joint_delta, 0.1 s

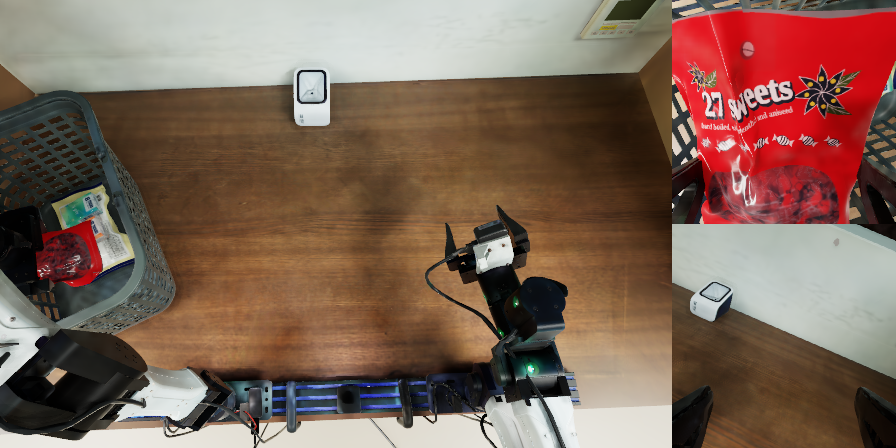R joints 2 25 16 0 -6 -19, 272 -215 247, 98 15 -14, 20 -92 33, 79. L joints 47 96 101 -83 1 -56, 232 495 252, 13 13 -98, 96 22 16, 89. Camera 34 17 895, 35 0 -94, -3 -100 -1

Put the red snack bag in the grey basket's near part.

R500500500500500500501 L486565399550448410494
